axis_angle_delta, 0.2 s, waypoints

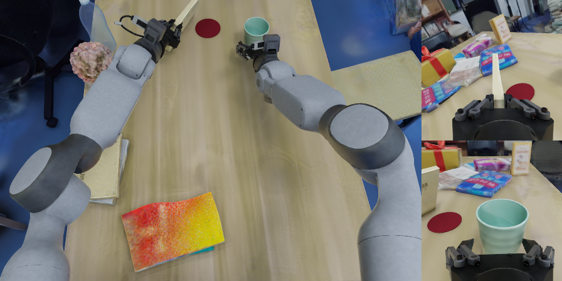R 877 -188 51, 88 3 -47, 3 -100 0, 86. L 897 51 129, 84 -36 -40, -50 -79 -34, 16. Camera 152 -15 859, 42 -1 -91, -6 -100 -2

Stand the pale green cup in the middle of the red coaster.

right position: 1.5 -0.8 -0.1; rotation: -0.28 -0.43 -0.86 0.9; gripper: 8.4
left position: -0.2 0.1 -0.6; rotation: 0.33 0.95 0.01 0.9; gripper: 0.0
